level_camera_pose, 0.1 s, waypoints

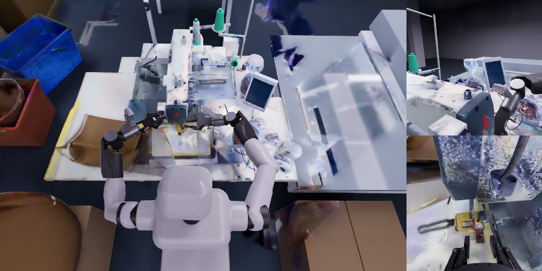R -51 1154 664, -87 47 15, 16 0 99, 31. L -193 977 608, 82 9 57, 57 0 -82, 19. Camera 1208, 1 89 45, 100 -1 0
R487789416413547515516500599031 L452744402582509557557500418019

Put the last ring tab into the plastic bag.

R485791417414547517519500598032 L452744402582509556556500417020
